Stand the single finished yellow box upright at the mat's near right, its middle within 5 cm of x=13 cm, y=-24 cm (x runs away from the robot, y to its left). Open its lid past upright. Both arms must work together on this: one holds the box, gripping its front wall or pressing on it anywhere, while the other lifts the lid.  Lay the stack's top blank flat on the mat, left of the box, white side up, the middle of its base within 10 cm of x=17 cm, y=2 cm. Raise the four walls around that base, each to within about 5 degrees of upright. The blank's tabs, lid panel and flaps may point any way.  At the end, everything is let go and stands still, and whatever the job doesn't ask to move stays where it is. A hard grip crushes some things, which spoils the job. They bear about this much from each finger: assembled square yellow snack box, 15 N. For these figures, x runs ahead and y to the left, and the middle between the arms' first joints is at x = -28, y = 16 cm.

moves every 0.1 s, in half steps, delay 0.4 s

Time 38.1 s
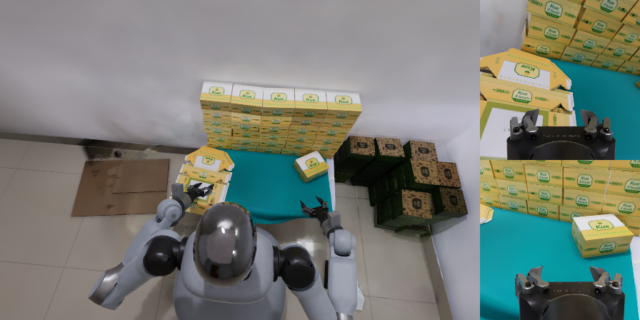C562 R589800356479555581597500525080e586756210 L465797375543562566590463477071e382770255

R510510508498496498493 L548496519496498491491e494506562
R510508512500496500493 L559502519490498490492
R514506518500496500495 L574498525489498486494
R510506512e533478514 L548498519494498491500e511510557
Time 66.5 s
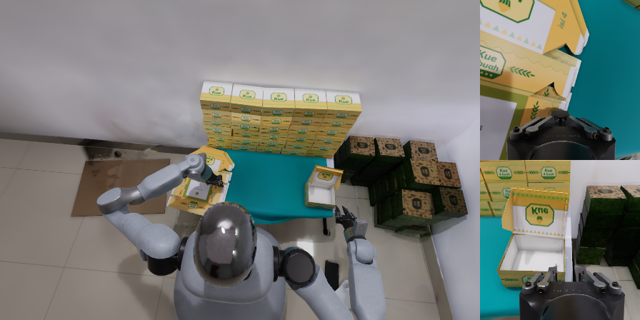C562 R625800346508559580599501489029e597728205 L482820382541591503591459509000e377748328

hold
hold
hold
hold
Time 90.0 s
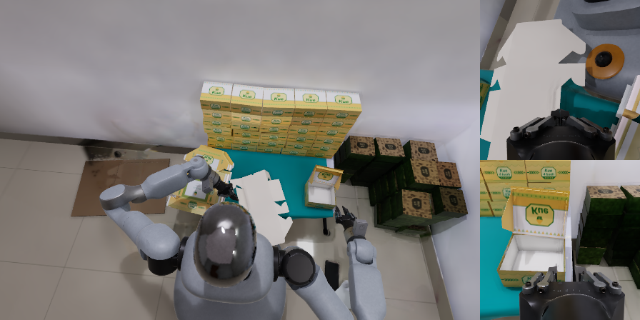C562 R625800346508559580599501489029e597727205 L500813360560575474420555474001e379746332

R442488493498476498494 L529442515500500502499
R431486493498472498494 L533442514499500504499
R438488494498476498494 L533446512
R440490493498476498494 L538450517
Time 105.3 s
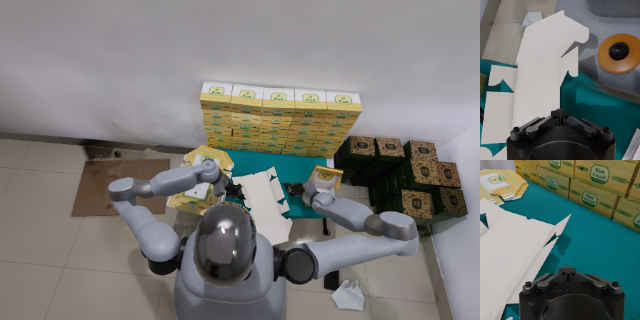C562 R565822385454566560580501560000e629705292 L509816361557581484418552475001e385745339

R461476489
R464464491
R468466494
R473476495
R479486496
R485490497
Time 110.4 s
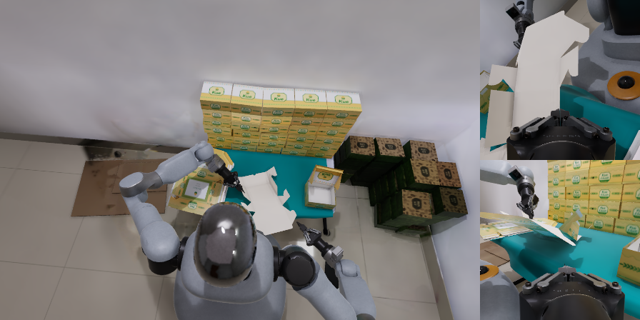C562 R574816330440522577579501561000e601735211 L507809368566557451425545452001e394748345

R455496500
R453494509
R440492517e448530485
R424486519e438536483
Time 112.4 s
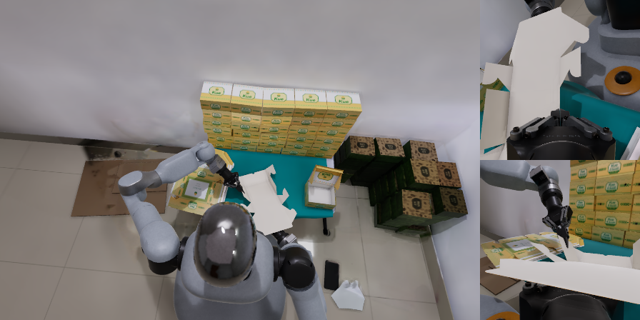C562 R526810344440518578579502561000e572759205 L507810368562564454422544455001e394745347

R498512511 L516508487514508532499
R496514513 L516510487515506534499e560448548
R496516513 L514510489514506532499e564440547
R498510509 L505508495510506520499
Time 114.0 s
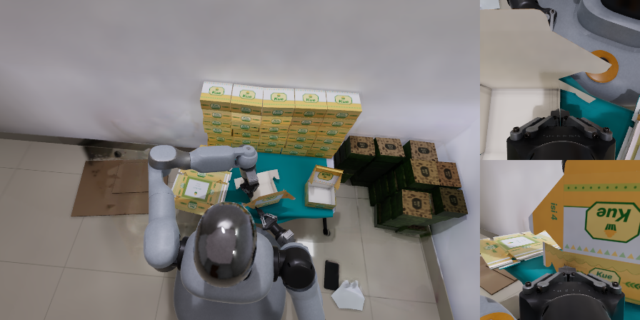C562 R525815350440518578579502561000e571765210 L515814362509595470404500472001e424722367

hold
hold
hold
L500500500500498500514
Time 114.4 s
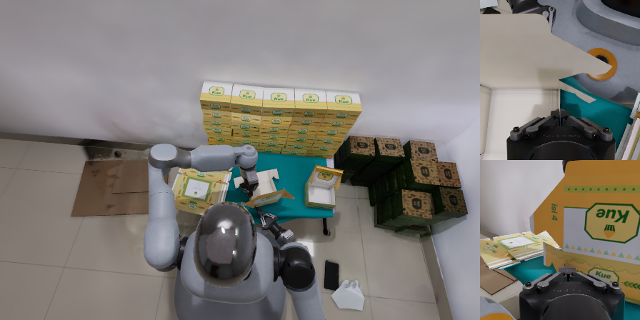C562 R524815350440518578579502561000e571765210 L515814363508595470404499472001e425720367

L500500500500498500508
L500500500500500500505
hold
hold
hold
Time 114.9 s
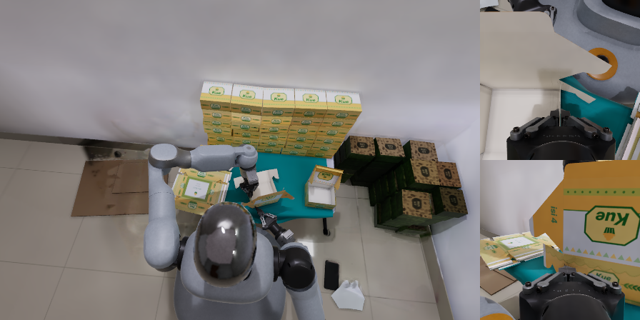C562 R524815350440518578579501561000e571765210 L515814363508595470404499471006e425720367

L500500500500500502508
L500500500500500502508
L500500500500500500506
hold
hold
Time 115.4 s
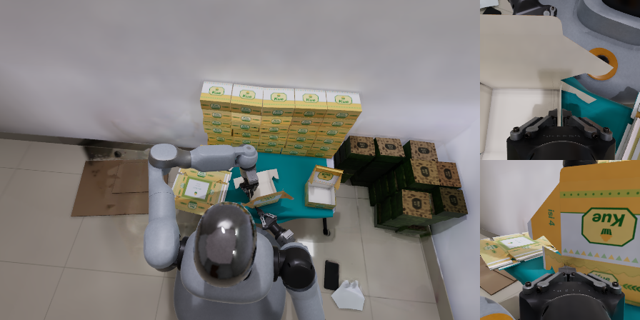C562 R524815350440518578579501561000e571765210 L515814363508595470404499471008e425720367

hold
hold
L496474513
L493446526
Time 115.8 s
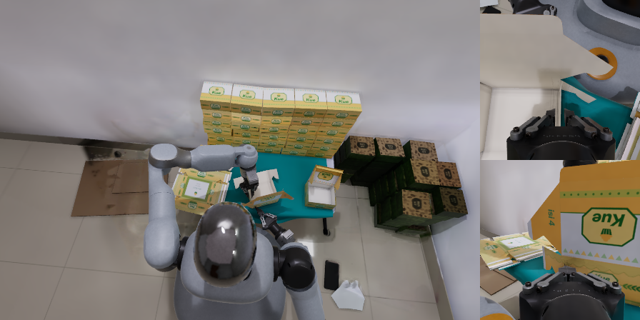C562 R524815350440518578579501561000e571765210 L515814364508595470404499471015e425720367

L495438536
L491456551502498500490e502448502
L486470564500500500490e509448502
L479478573502498502494
L487492570504498489496
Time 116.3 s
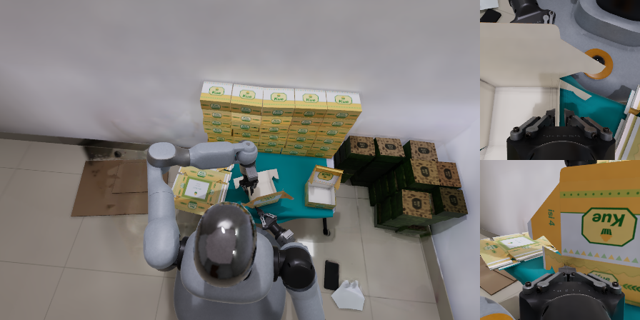C562 R524815350440518578579501561000e571765210 L514808366508595470404499472015e424717367

L495502568503500475500
L495514572504498469500e453512489
L499520571504498467500e457520488
L495524568504500467500
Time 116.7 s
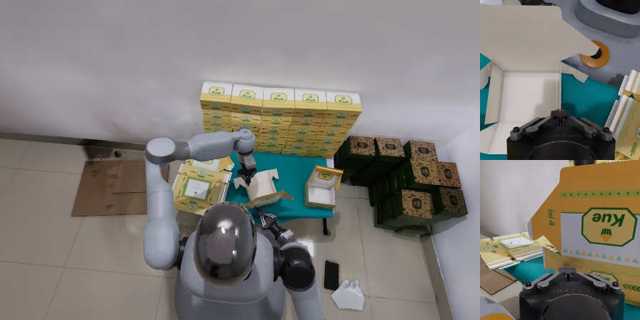C562 R524815350440518578579501561000e571765210 L512802376508595470404499472001e425710367

L497524570503498465500
L501528561504498467500
L500532553502498469500
L503542528501498482500e492562489
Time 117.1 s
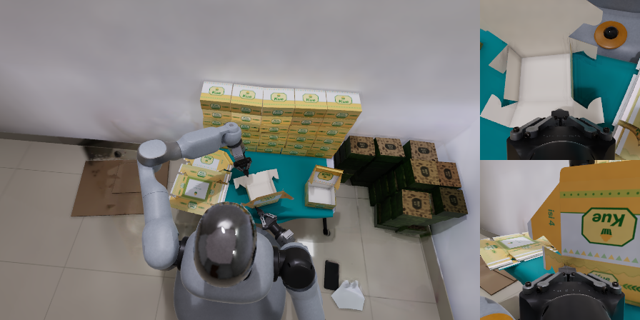C562 R524815350440518578579501561000e571765210 L512805391531591473406524474000e416714365

L503552514501496494500e505556493
L513556491
L513560485
L512528475
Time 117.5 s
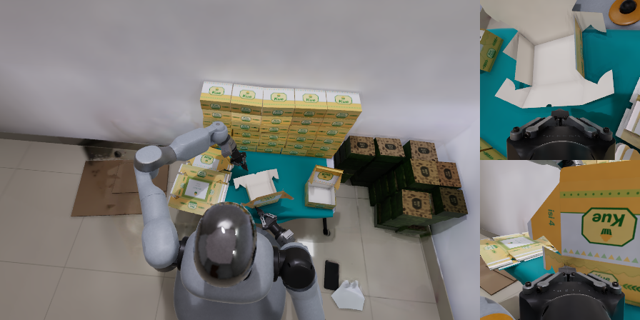C562 R524815350440518578579501561000e571765210 L512811402550583475414545475000e412723363

R500500502 L508494468
L510472466
R500500502 L510470466e480502492
R500500502 L511472463e482506491
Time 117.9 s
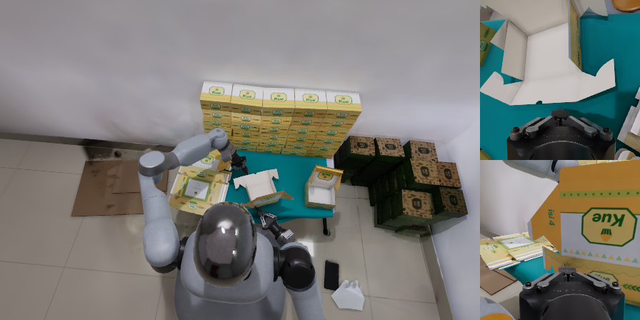C562 R524815350440518578579501561000e571765210 L514822400552582476415546474000e412731361

R500498502 L512474465
L508482476
R498498502 L506486480
L505488483
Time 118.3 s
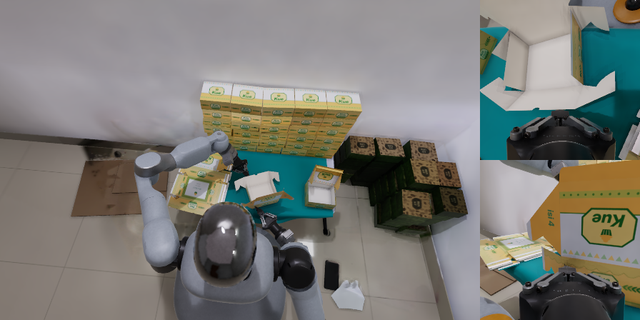C562 R524815351440518578579501561000e571766210 L515818394552582476415546474000e409731360

L505490483
L504492487
L502494489
L502494489
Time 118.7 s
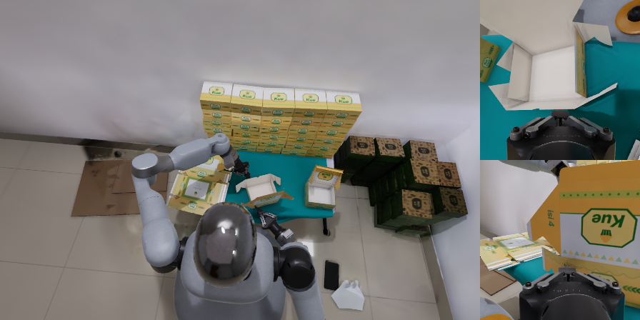C562 R524814351440518578579501561000e571766210 L517815389552582476415546474000e407731359

L502494489
L504494489
L502496491e497510496
L501496496e500510498
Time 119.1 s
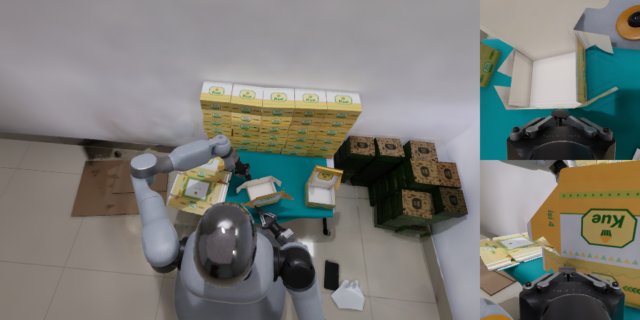C562 R524814351440518578579501561000e571766210 L518814387552582476415546474000e406730359

hold
hold
hold
hold
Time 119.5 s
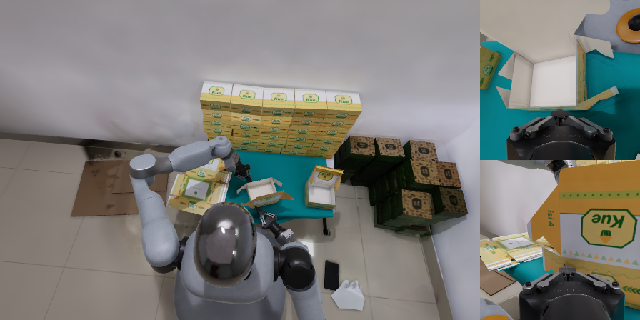C562 R524814351440518578579501561000e571766210 L518814385552582476415546474000e405731359

R500500502
R499500504
R499500504 L500500498
R499500504
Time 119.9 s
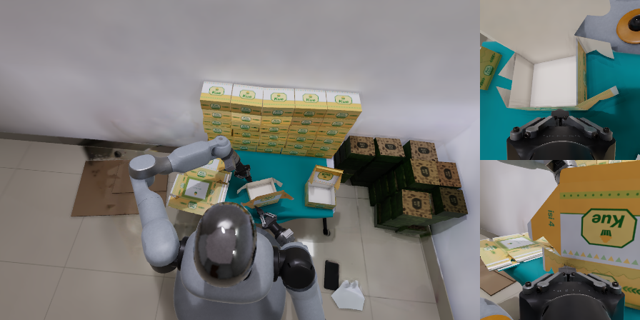C562 R524814351440518578579501561000e571766210 L518813385552582476415546474000e405731358

hold
hold
hold
hold
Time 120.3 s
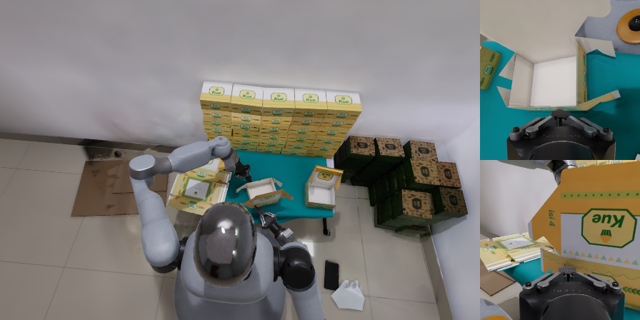C562 R524814351440518578579501561000e571766211 L518813385552582476415546474000e405731358

R519494480 L495484517
R537490458 L489466539
R550490452 L473450538
R557490455 L457444520
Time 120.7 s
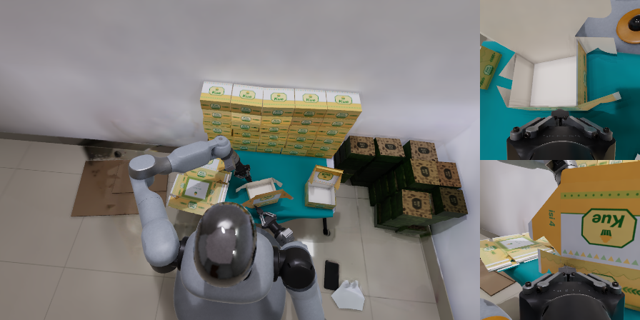C562 R524814352440518578579502561000e571766210 L518813385552582476415546474000e404731358

R549490466 L458452504
R554492471500500498508 L458456496500500500514e461492479
R562488474500498498508 L451458489500500500514e454496474
R567492475498498498508 L451458489502498500512
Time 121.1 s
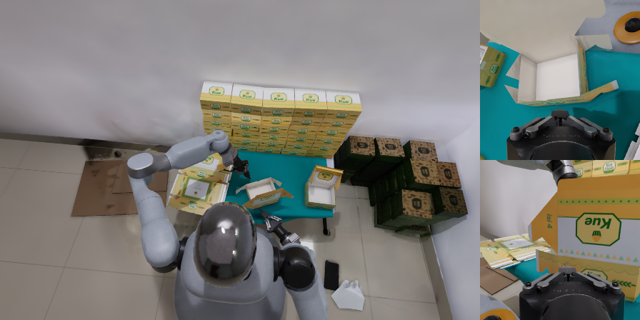C562 R531812345440517578579502561000e574760206 L514807388552582475415546474000e403728358

R543498482 L468472494
R534500485498500498535 L475478495502500500527
R534496485498500498534 L472482493500500500526
R534496487500500498525 L471482495500500500519
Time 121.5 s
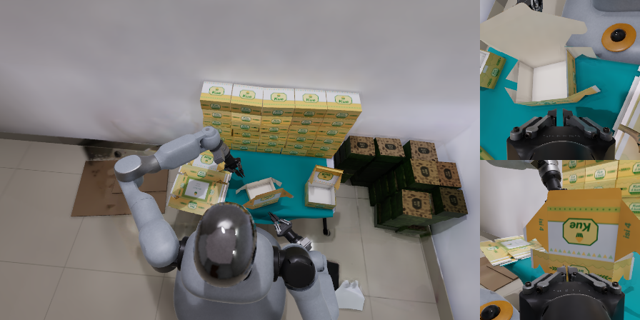C562 R542808341440517578579501561005e578753204 L504798386552582475415546474011e395725354

R526498489500500500508 L477484498502500500505
R522500490 L482488499e483504487
R519502490 L486490501e488504488
R515502493 L488492500
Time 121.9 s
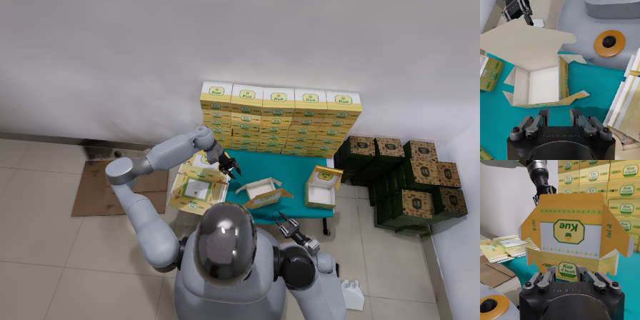C562 R550807338440517578579501561036e581749203 L499794384551582475415545474037e389723350

R511500494 L488492500
R511500494 L490492502
R511500492 L490492502
R513500491 L490492502
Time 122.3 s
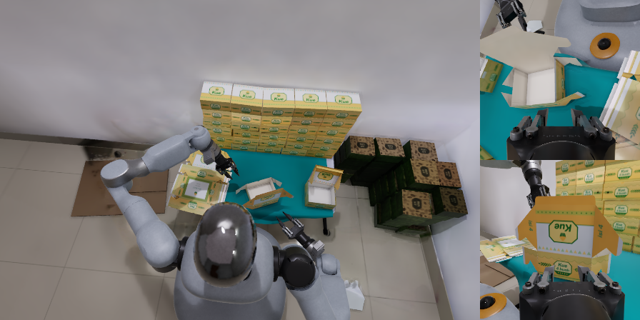C562 R554806337440517578580501560040e582748203 L495792383551582475415546475039e386723348

R507502495 L493494503
R503502495 L497496505
R499502496 L497498507
R499502496 L497498507
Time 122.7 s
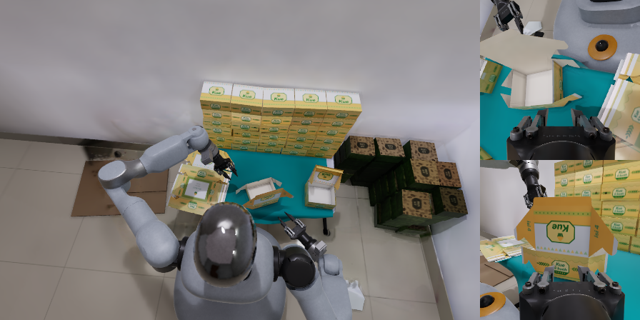C562 R556806337440517578580501560040e583747203 L493792382551582475415546475039e384723347

R499502496 L499498506
R499502496 L499498506
L499498504
hold
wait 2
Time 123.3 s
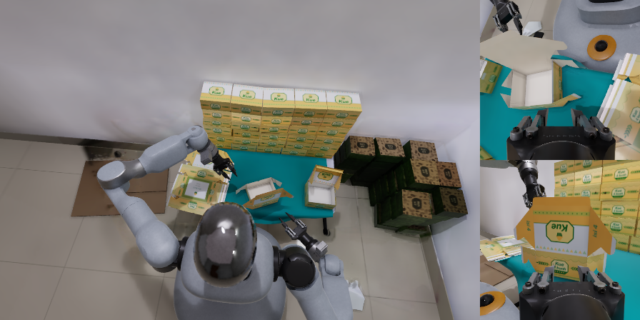C562 R557806337440517578580501561040e583746203 L493791382552582475415546475039e384722346

hold
hold
hold
hold
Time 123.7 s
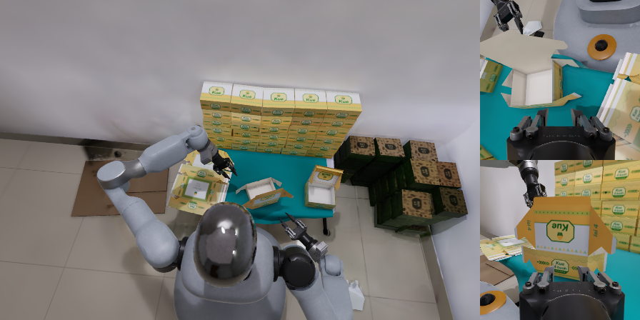C562 R557806336440518578579501561040e583746203 L493791382552582475415546475039e384722346

hold
hold
hold
hold
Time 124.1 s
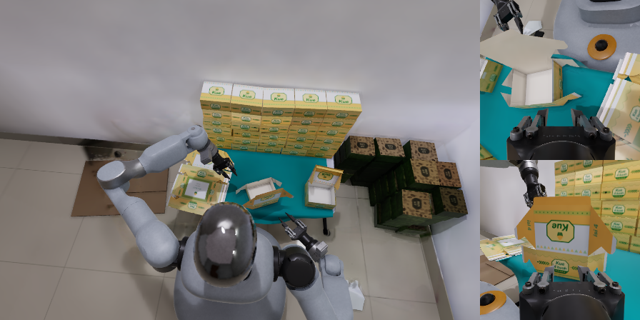C562 R557806336440518578579501561040e583746203 L493791382552582475415546475039e384722346

hold
hold
hold
hold
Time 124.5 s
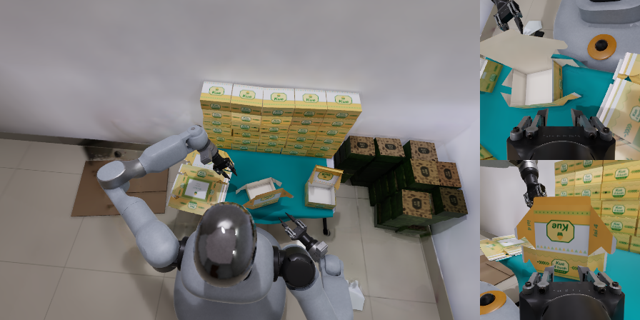C562 R557806336440518578579501561040e583746203 L493791382552582475415546475039e384722346

done
